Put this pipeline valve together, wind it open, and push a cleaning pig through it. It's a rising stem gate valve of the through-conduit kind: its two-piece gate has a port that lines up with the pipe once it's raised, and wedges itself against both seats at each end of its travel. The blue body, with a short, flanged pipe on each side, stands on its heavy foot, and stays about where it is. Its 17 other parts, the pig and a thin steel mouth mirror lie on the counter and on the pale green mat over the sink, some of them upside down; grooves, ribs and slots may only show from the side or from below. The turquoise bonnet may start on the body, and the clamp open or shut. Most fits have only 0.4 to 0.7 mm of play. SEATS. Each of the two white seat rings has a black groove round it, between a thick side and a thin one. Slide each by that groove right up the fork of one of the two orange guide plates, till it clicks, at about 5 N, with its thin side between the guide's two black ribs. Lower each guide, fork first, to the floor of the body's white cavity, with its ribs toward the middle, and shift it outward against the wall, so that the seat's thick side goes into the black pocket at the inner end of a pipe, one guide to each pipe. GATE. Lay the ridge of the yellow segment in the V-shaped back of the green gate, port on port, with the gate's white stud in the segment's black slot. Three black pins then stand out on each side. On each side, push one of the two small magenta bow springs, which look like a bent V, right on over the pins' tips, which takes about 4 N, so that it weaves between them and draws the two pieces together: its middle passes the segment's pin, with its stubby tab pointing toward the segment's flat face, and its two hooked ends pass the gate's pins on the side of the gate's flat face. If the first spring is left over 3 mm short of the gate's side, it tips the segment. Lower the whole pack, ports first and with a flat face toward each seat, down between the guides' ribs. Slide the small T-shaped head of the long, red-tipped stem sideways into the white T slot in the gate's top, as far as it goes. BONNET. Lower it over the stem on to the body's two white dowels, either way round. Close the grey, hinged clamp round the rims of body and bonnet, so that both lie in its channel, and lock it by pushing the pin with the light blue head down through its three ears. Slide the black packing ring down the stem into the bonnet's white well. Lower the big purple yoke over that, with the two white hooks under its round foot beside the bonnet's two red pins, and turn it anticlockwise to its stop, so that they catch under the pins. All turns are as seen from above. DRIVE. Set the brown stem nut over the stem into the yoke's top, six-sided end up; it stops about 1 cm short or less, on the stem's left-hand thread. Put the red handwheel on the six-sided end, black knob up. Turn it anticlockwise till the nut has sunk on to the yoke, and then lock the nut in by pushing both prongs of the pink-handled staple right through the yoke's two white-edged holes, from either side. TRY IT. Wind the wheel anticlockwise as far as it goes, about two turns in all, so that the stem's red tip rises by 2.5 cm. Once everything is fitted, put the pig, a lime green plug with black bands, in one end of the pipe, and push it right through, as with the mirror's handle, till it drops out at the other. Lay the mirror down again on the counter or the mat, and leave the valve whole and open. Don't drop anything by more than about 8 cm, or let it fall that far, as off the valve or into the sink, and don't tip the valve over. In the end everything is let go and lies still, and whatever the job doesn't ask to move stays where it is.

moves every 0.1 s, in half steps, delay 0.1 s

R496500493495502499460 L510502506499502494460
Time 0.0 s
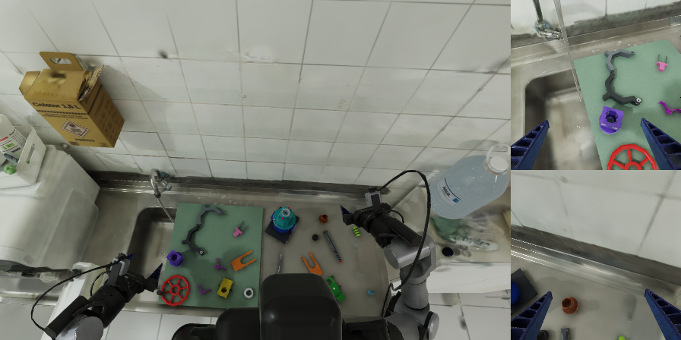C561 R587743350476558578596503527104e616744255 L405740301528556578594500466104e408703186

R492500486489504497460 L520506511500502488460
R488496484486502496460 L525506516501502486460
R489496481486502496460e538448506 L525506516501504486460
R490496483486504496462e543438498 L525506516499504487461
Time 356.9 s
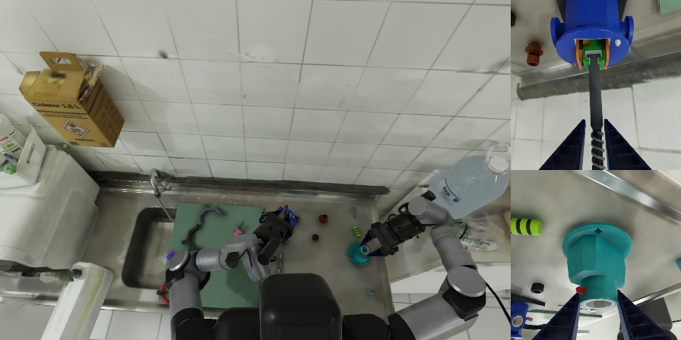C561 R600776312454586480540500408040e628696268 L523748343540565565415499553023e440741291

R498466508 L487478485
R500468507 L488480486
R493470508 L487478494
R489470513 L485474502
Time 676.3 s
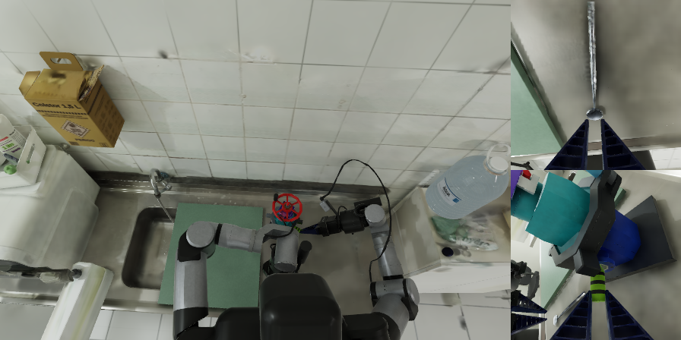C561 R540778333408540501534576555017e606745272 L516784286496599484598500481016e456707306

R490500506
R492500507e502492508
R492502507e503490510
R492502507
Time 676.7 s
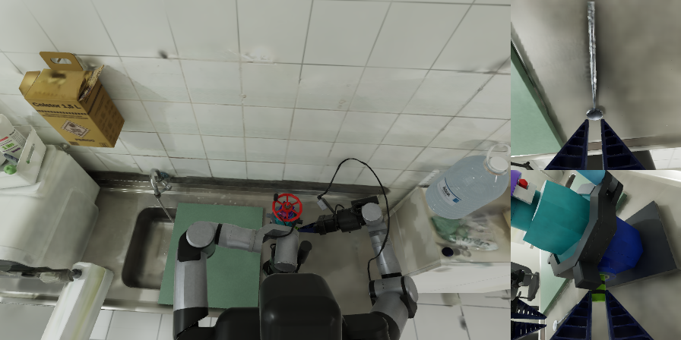C561 R537778335408540501534576555017e606744273 L516784286496599484598500481016e456707306

R493502504
R493500504
R491502505
R491502505
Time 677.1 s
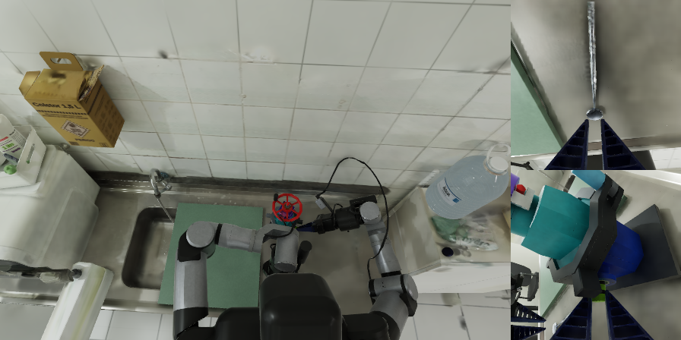C561 R536777336408540501534576555017e605744274 L516784286496599484598500481016e456707306

R495502503
hold
hold
hold
R500502500499500498514
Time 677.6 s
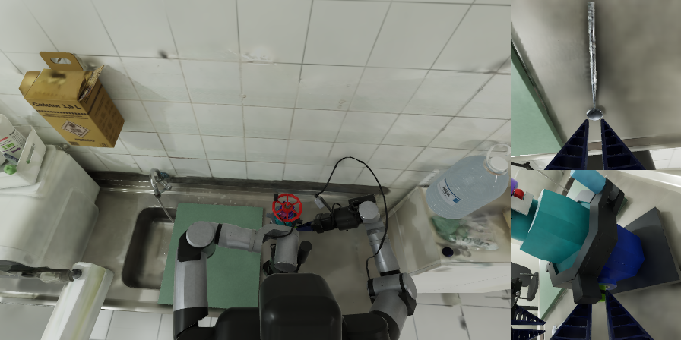C561 R535778336409540501534576555017e605744275 L516784286496599484598500481016e456707306

R500500500500500500508
hold
hold
hold
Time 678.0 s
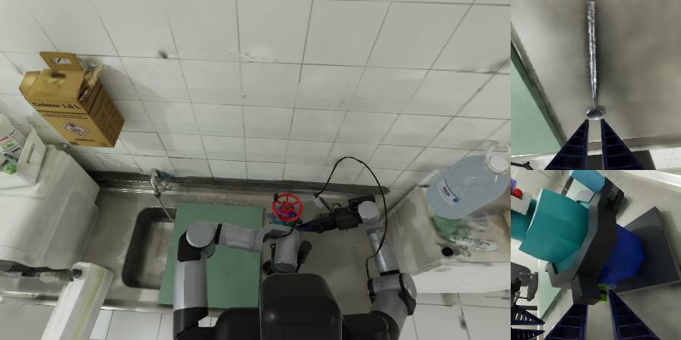C561 R535778336409541500534576555025e605744275 L516784286496599484598500481016e456707306

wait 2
L500506500
L501512497
L501516497
L500516496
L500514496
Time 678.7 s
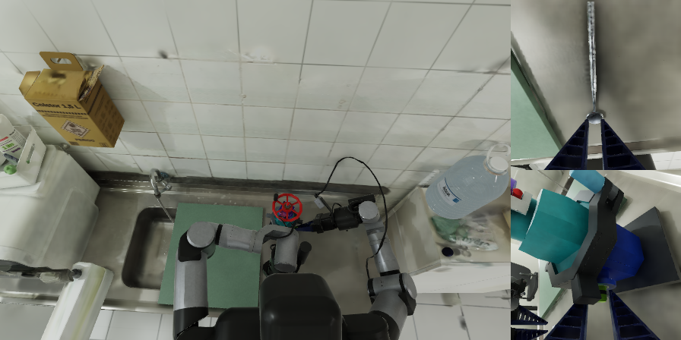C561 R535778336409540501534576555025e605744275 L516786286497599484598500481016e456708306

L500514496
L500512496
L500510496
L501510497
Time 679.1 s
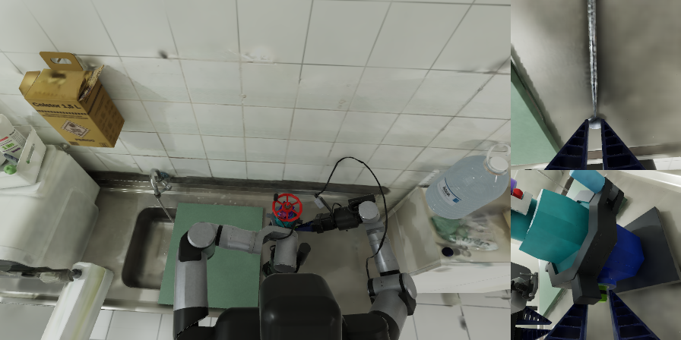C561 R535778336409540501534576555025e605744275 L516788286496599484598500481016e456709305

L501510497
L501510497
L500510496
L500510496
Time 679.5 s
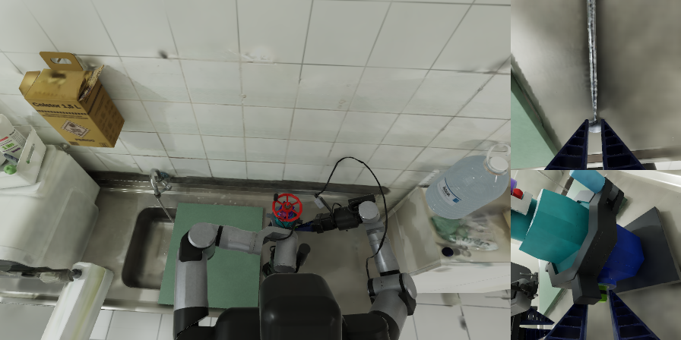C561 R535778336409540501534576555025e605744275 L516790286496599484598500481016e456710305

L501508497
L502508496
L502508496
L500508496
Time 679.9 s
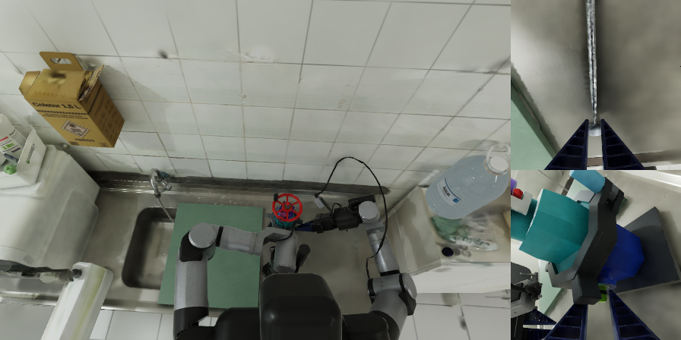C561 R535778336409540501534576555025e605744275 L516791285496599484598500480016e456711305

L500510496
L500510496
L501506497
hold
